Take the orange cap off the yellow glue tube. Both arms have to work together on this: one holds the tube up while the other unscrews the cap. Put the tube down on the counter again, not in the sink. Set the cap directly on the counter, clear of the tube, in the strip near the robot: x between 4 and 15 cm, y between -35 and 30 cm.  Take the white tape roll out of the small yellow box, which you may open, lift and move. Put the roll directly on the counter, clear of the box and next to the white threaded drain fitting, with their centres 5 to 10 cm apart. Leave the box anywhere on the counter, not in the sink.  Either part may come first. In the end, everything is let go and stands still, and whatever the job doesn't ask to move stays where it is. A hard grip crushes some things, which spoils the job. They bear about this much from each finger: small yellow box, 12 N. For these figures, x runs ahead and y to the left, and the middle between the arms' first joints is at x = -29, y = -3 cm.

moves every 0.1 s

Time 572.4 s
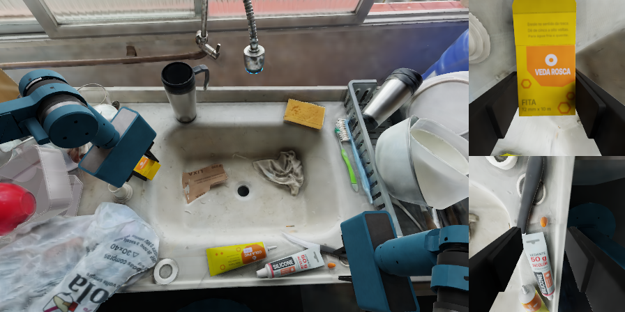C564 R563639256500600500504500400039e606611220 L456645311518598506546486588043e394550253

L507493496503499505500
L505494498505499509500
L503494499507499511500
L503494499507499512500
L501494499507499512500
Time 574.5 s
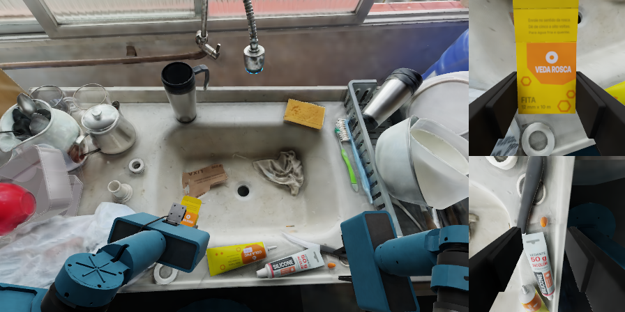C564 R563639256500600500504500400039e606611220 L481641272515594532594497465043e407529255

L503502455500526504500e503491499
L501501473500515502500e502495499
L500500490500505501500e500498500
hold
hold
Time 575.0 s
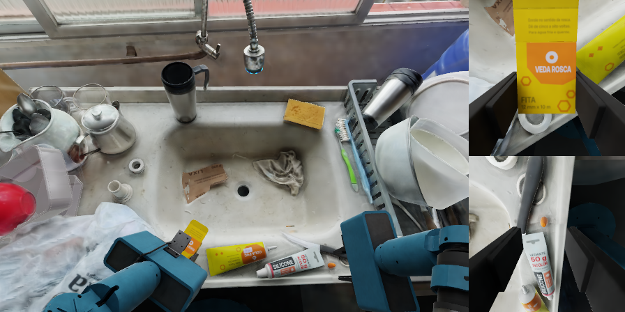C564 R563639256500600500504500400039e606611220 L482642263518594529585500448043e408528254

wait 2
L500506500499500500500
L500512500497500501500
L500514500497500502500
L500511501
L500511500498500502500
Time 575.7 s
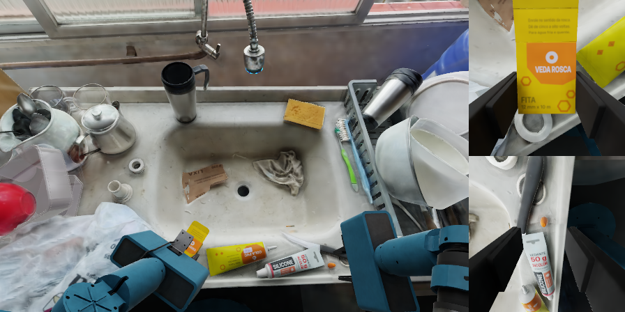C564 R563639256500600500504500400039e606611220 L482646263516595526585500447043e410530254

L500514500497500502500
L501512501497500502500e500515500
L500508500e497515501
L501506499
L500504499
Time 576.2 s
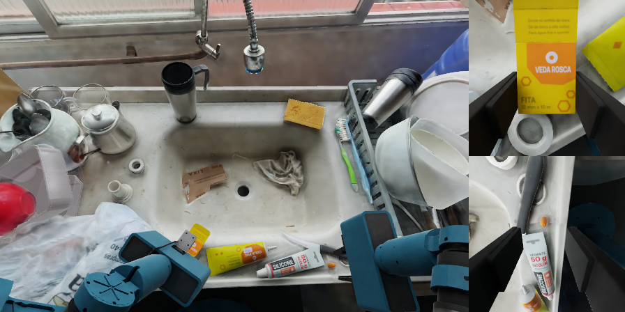C564 R563639256500600500504500400039e606611220 L482651263514597522585500447043e411535254

L500503500
L500502500500500500515
L500501500500500500515
L500500500500500500507
hold
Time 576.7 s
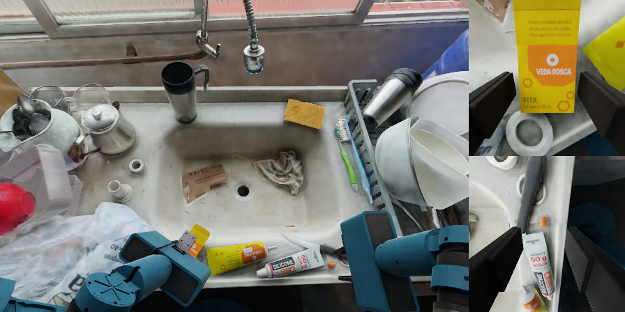C564 R563639256500600500504500400039e606611220 L482652263514597522585500447058e411535254

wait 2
L500494500
L500488500
L500485501
L500485501e493495501
L500485501e493496501
L501489499
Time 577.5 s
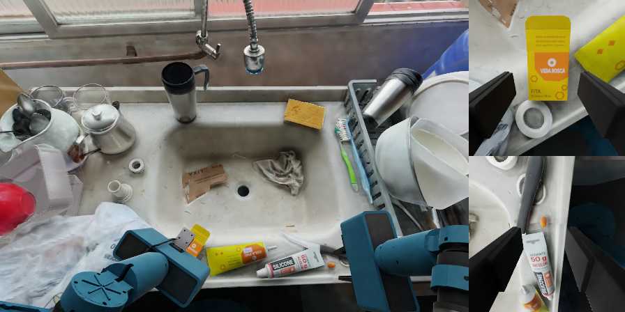C564 R563639256500600500504500400039e606611220 L482645263514596522585500447058e409531254

L500489499
L500487500
L500486501
L500487501
L500493501
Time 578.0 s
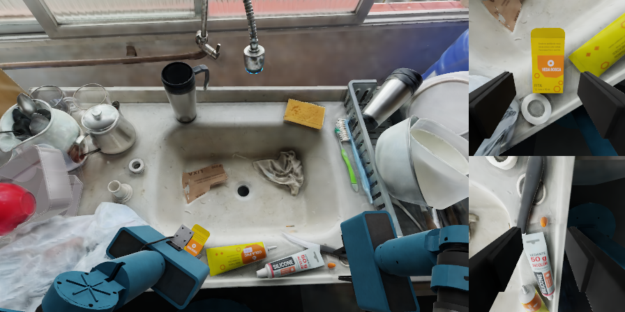C564 R563639256500600500504500400039e606611220 L482639263514596522585500447058e408527254

Le497504501
Le497505501
hold
hold
hold
